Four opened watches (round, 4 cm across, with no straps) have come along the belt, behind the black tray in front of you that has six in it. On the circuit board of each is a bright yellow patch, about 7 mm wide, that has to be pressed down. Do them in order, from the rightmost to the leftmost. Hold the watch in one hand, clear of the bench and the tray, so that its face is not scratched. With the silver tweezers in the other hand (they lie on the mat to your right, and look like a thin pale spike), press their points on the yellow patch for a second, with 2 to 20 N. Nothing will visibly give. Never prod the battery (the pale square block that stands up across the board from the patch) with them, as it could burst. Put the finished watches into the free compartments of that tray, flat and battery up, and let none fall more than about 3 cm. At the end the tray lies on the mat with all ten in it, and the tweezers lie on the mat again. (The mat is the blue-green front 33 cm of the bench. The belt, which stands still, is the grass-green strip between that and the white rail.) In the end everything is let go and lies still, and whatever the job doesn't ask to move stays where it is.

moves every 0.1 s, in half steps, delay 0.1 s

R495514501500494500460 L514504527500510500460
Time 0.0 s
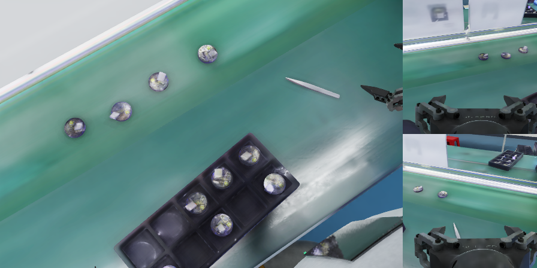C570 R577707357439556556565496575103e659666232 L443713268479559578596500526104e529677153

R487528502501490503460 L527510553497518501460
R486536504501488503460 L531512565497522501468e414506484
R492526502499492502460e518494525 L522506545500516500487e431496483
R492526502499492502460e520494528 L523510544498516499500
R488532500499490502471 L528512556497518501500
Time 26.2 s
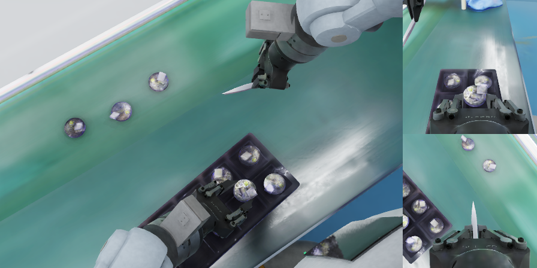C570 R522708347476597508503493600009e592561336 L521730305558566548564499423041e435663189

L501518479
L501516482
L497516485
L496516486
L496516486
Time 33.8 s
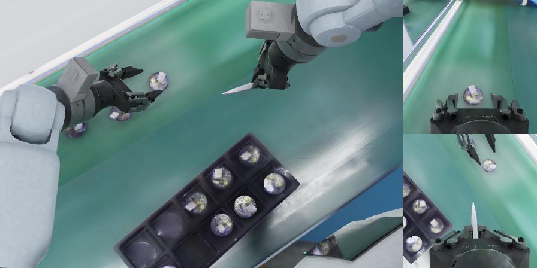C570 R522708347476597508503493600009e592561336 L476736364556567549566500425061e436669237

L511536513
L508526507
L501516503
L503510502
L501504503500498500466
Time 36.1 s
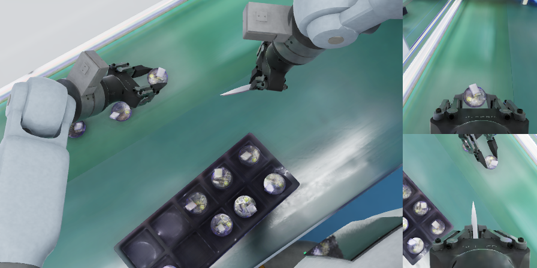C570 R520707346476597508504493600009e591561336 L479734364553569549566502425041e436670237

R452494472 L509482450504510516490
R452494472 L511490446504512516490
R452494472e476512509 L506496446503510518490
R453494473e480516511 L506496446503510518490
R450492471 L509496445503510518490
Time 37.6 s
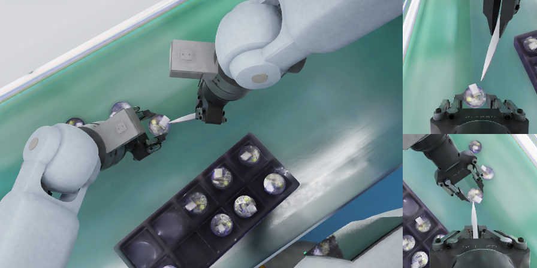C570 R497708333476597508503493600009e574566337 L480731337537581545549524416041e428660216

R491506499 L499498490
R489506503 L497498489502502504490
R489508503 L498500487501502505490
R491504499 L501500491
R496500500
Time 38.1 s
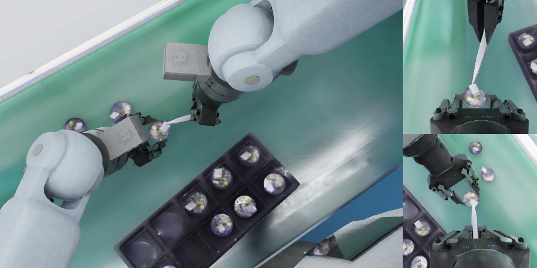C570 R495709333476597508503493600009e573569340 L481731335535582545547526416041e428659214

Re505508508 L496500500
Re505508508 L496500500
hold
hold
hold
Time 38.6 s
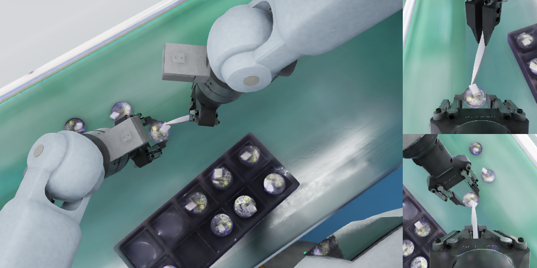C570 R494709333476597508503493600009e573570340 L480731334535582545547526416041e428659214

R495504501
R490506501
R490506501
R488504500
R489506498
R491506499e497516510
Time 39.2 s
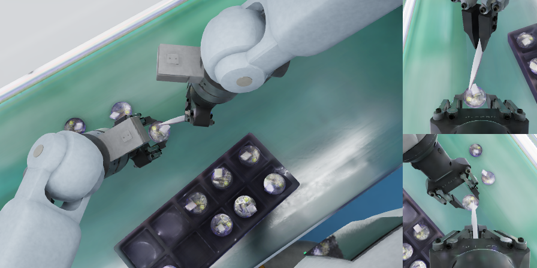C570 R492710333476597508503493600009e571571341 L480731334535582545547526416041e428659214

R491506499e497518512
R490508501
R490506501
R493508500
R493510500
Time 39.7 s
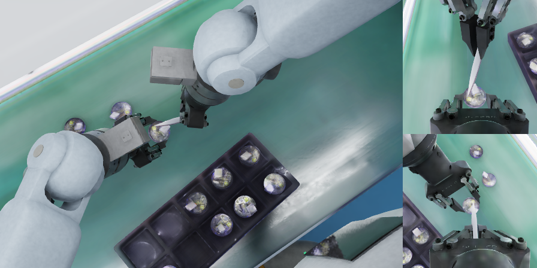C570 R490712333476597508503493600009e570574342 L480731334535582545547526416041e428659214

R496510500
R496506502
R498506503e503514511
R499508502e503516511
R500508500
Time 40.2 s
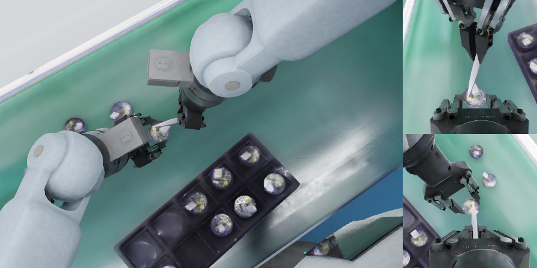C570 R489714333476597508503493600009e569576343 L480731334535582545547527416041e428659214

R497506501
R497504501
R499506502
R500500500
R500500500
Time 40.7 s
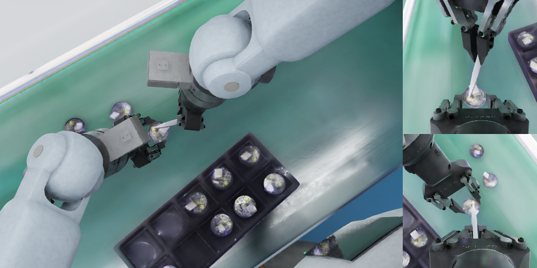C570 R489715333476597508503493600009e569577344 L480731334535582545547526416041e428659213

hold
hold
R500502500
R499504502
R499504502
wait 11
R517484498
R536466498
R544458496 L497504477499498497490
R548460493 L497508454497496494490
R529476494 L500508442495494488490
R511494497 L505506445495492485490
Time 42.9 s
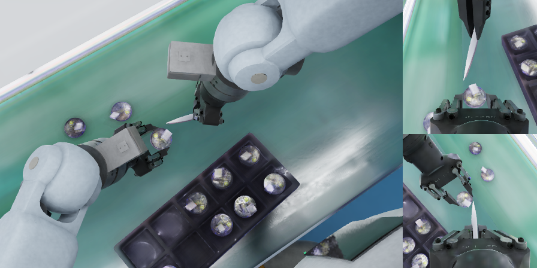C570 R497707332476597508503493600009e577571343 L482730329539580545548524416041e428657208

R504502498 L501508443495492485490
R504502498e491486488 L504508442496492486490
Re490486485 L501508440496492486490
L505508440496492484490
L501508443495492485490
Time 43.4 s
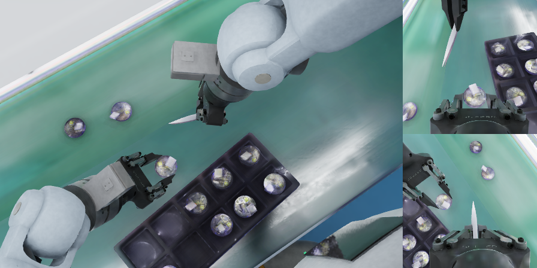C570 R497707332476597508503493600009e577569341 L484729315548575546557514419041e428652194

L501510443495492485490
L501508443495492485490
L502510441495492485490
L498508464497496494490
L499514467496498495490
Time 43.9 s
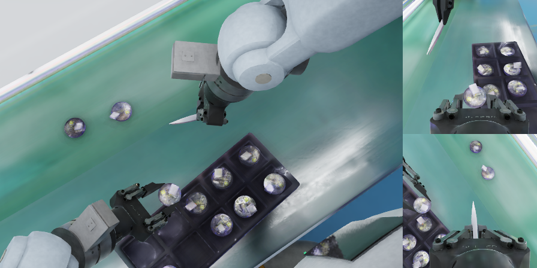C570 R498707332476597508503493600009e577569341 L486729303555569548563504422041e430644183

L501512463497496494490
Re495492492 L498516460495494492490
Re495492492 L498512476
L496514479
L496514479
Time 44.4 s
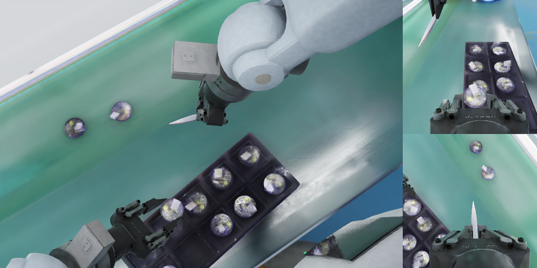C570 R498707332476597508503493600009e577568340 L487730296558566548564500423041e431640179

L497516477
L497514482
L496514484
L496514484
L496514484
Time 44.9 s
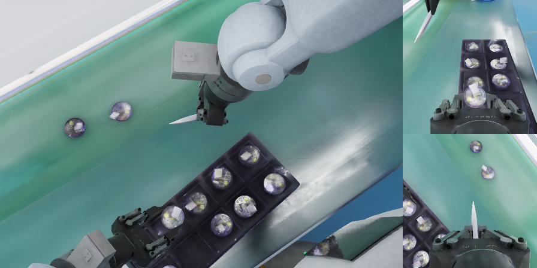C570 R498707332476597508503493600009e577568340 L488732293558566548564500423041e431638178

L496514484
L495512488
L495510492
L494508494
L494508494
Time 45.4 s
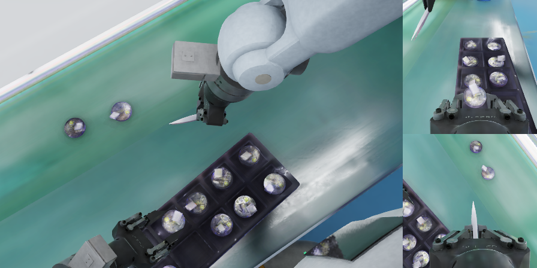C570 R498707332476597508503493600009e576568340 L488733291558566548564500423041e431637177

L494506494
L495504497
L498504499
hold
hold
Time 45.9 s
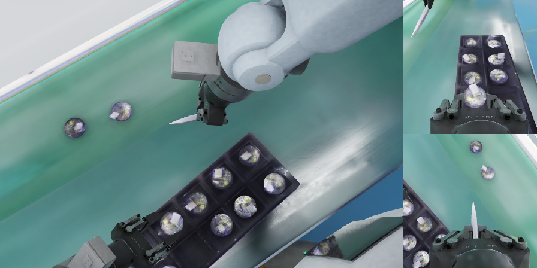C570 R498707332476597508503493600009e576568340 L487734291557567548565499424041e431637177

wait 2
L500506500
L500512500
L500516500
L500516500
L500512500
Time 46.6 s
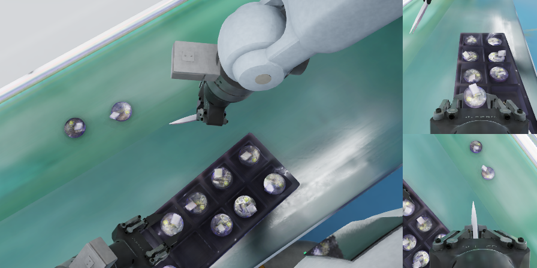C570 R498707332476597508503493600009e576568340 L487736291557567548565499424041e431638178

L500506500
L502502501500500500514
L502500501500500500505
hold
hold
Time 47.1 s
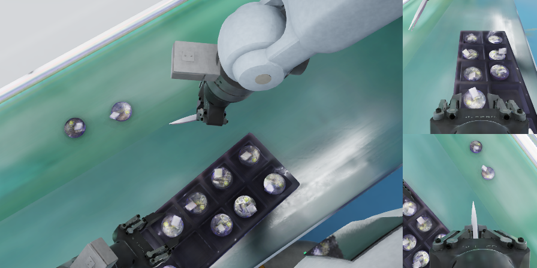C570 R498707332476597508503493600009e576568340 L487738291557567548565499424048e431638178

hold
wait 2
L484472491
L472444481
L462452505502500501515
L467474532502502501515
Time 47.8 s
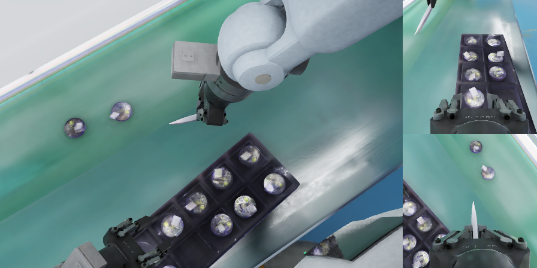C570 R498707332476597508503493600009e576568340 L484731289557567547565499424048e431634176

L468492546502500501511
L469498553
L471504553
L469504553500498500500
L468504551
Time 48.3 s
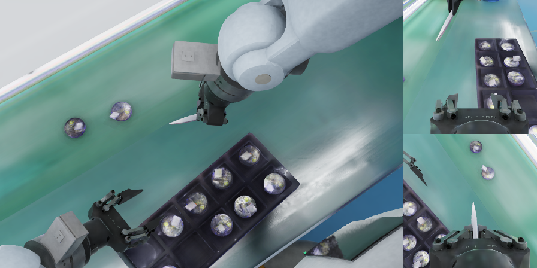C570 R498707332476597508503493600009e576568340 L477730300557567547564499423061e430641181

L468502551502496501500e500546528
L469502553e502546529
L473506549
L471504550
L467502552
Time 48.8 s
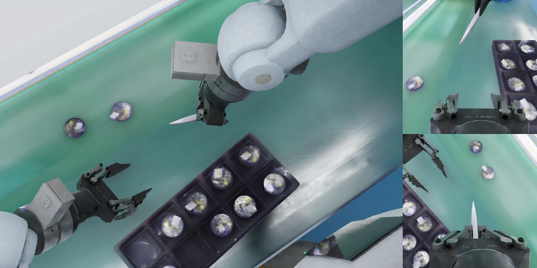C570 R498707332476597508503493600009e576568340 L471731313557567549565499424061e430652190

L467502552499498502500
L467504552
L470504552
L471504550500496500500
L469504549e508532542
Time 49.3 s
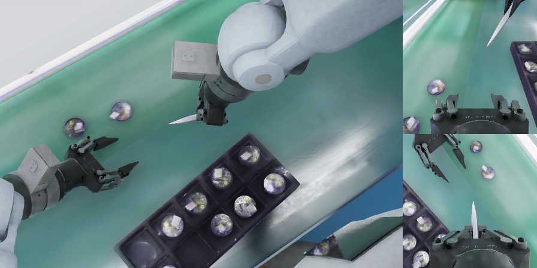C570 R498707332476597508503493600009e576568340 L465732326556567549566500425061e429659201

L469506549e508532546
L472504548
L474502540
L479502532
L488502516
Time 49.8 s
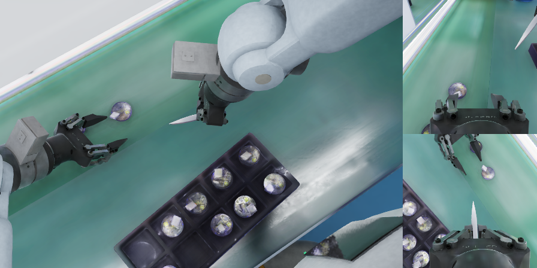C570 R498707332476597508503493600009e576568340 L459733337555567549567500426061e431664212

L490500513
L489500514
L490500517
L490502513
L494500510
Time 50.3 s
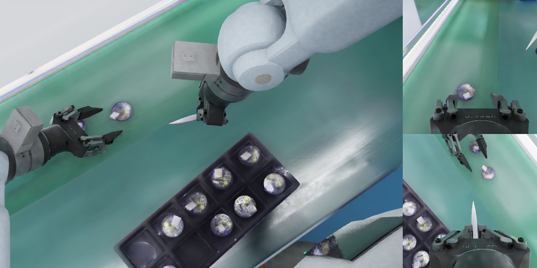C570 R498707332476597508503493600009e576568340 L456733341555567550567500426061e431665216

L494500510
L494500510
L492500509
L494500506
L498500503
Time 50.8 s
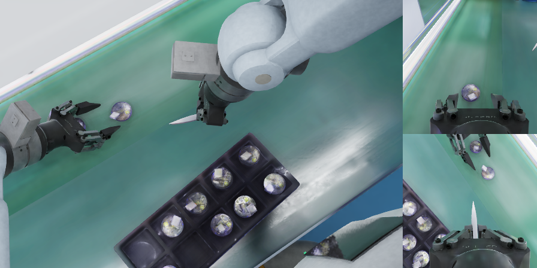C570 R498707332476597508503493600009e576568340 L455733344555567549567500426061e431666218

hold
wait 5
L507512511
L516526524
L521538527
L517540522
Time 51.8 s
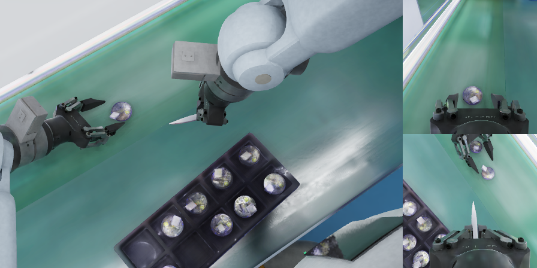C570 R498707332476597508503493600009e576568340 L458737347555567549567500425061e432668222

L511534513
L508526507
L502516504
L503510502
L502506501500498500466
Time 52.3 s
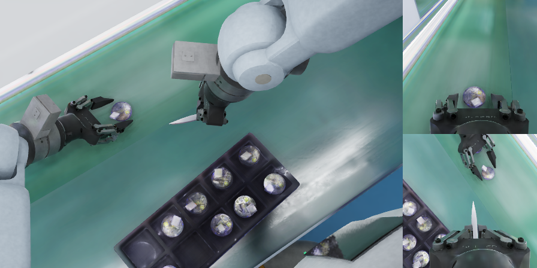C570 R498707332476597508503493600009e576568340 L460743350555567549567500426061e434670226

L500504500500498500466
L501502498498500499476
L500500500500500500487
L500500500500500500487
L500500500500500500487
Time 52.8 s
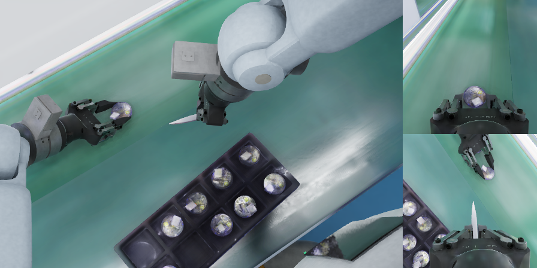C570 R498707332476597508503493600009e576568340 L460743350555567550567500426041e434671226

L498488499
L498476499
L497458501
L499450502
L501466503
L501486503e504506498
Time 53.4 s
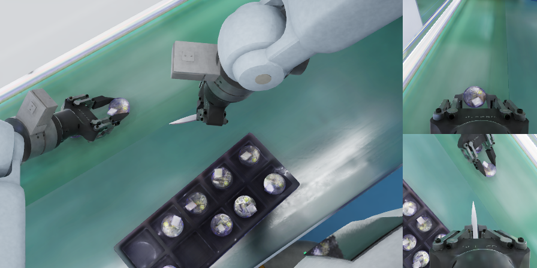C570 R498707332476597508503493600009e576568340 L460736350555567549567499426041e433669224

Le505508499
hold
hold
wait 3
L516490489502504508490
L530480476502508517490
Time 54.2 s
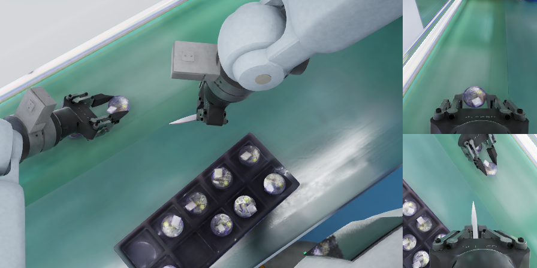C570 R498707332476597508503493600009e576568340 L460735350554568549567500426041e433669224

L542478469504512521490
L548482470504514521490
L547490467504512521490
L547492467504512521490
R515502495 L544494468503512518490
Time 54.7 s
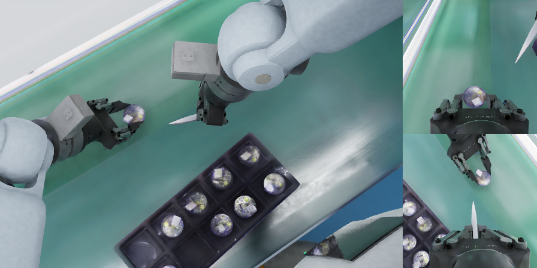C570 R498707332476597508503493600009e577568340 L469732343545576547559514420041e431666217

R527504490 L539494474503510515490
R530504488 L529496478502508513490
R518502492 L519498488502504508490
R503508499 L512498491501504505490
R492512502 L512500488500504507490
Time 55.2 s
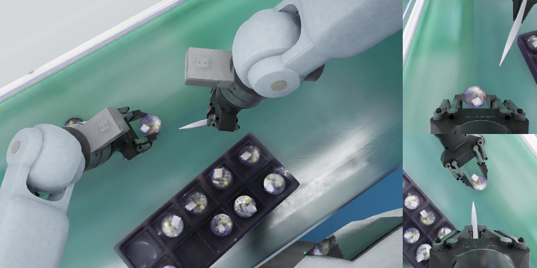C570 R502708330476597507503493600009e579568340 L477731338540580545552522417041e430664214

R492514502 L512500488500504507490
R493510500 L510496492501502505490
R493508500 L506496494501502505490
R493508500 L507498492501502505490
R493510500 L507498492501502505490
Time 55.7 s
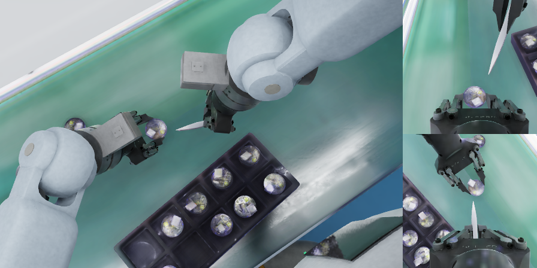C570 R500710330476597508503493600009e576569341 L479731336537582545548524416041e430663213

R493510500 L507498492501502505490
R495506501e501514510 L505500496
Re504510509
hold
hold
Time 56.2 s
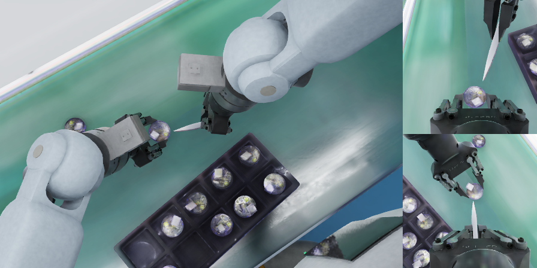C570 R499712330476597508503493600009e575571342 L481731335535582545547526416041e430663213

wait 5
R496502500
R493504500
R491506499
R491506499
R488506500
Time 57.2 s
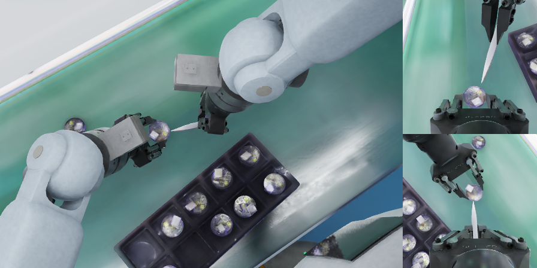C570 R498713330476597508503493600009e574572342 L480731335535582545547526416041e430663213

R491506499
R491506499e497516510
R491508499e497518512
R491506499
R493508500
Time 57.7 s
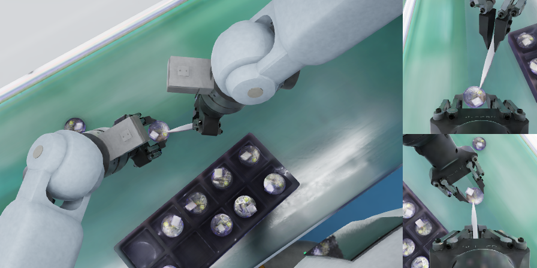C570 R496714330476597508503493600009e573575344 L480731335535582545547526416041e430663213

R493510500
R496510500
R497506501
R499506502
R499508502e502514508
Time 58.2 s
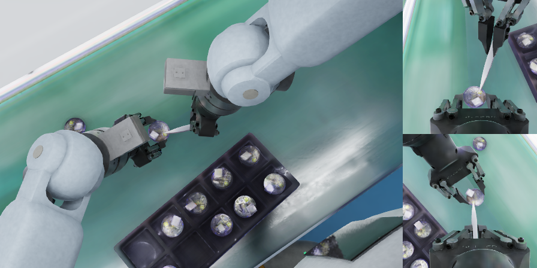C570 R494716330476597508503493600009e571576344 L480731335535582545547526416041e430663213

R499508502e501514510
R498506499
R497506501
R499506502
R500500500
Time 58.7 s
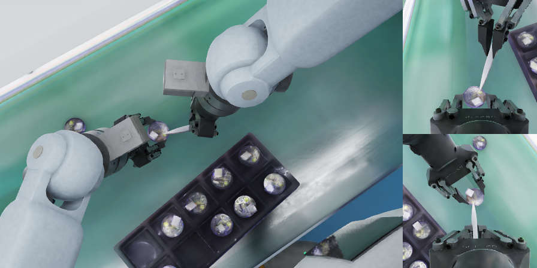C570 R494717331476597508503493600009e572578346 L480731334535582545547526416041e430663213

hold
hold
hold
R500502500
R498504499
R500504500
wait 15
R517486498
R537468496
R544458496 L491504476499498497490
R545458494 L481508449498496496490
R529476494 L482510436496494491490
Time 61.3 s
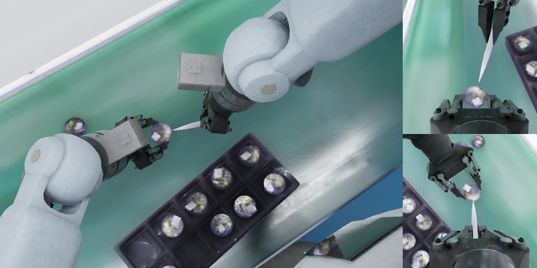C570 R500711330476597508503493600009e578574345 L481730332537581545547525416041e430662210

R512494495 L490506438496494486490
R504502498e491486488 L485508438495492488490
Re488484486 L485508438495492488490
L486508436495492488490
L484508437495492488490
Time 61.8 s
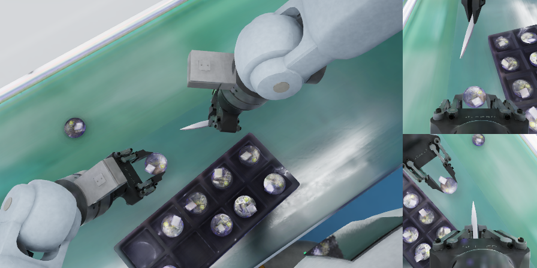C570 R503709330476597508503493600009e580570343 L479729316545577545554517418041e430655194

L486508436495494488490
L485510438495492488490
L485510438495492488490
L485510435495494488490
Re492490490 L485508435495492488490
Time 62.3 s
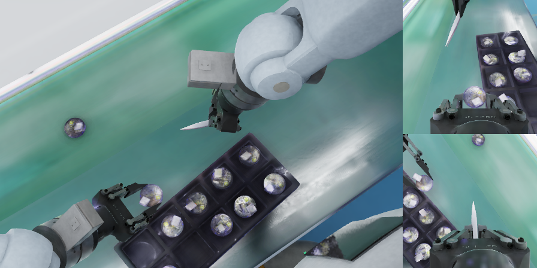C570 R503709330476597508503493600009e580570342 L478729301552571546560508420041e431644181

Re492490490 L485510435495492488490
L490512457495496492490
L487514462495496497490
L488512461498496496490
L486516457496496495490
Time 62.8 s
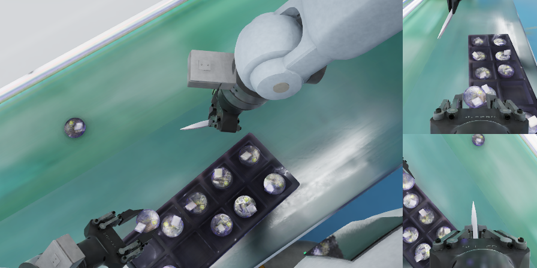C570 R503709330476597508503493600009e579569341 L477729290557567548563502423041e432634175

L490512473
L488514477
L493516477
L491518476
L491516481
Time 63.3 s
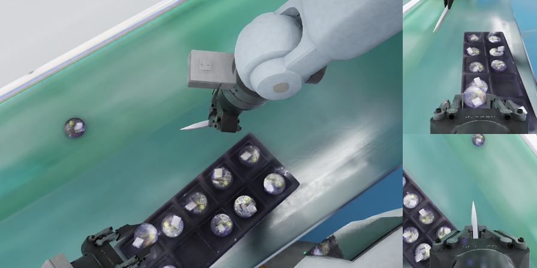C570 R503709330476597508503493600009e579569341 L476731285558566548564499423041e432630173

L490514482
L490514482
L490514482
L490514482
L490512485
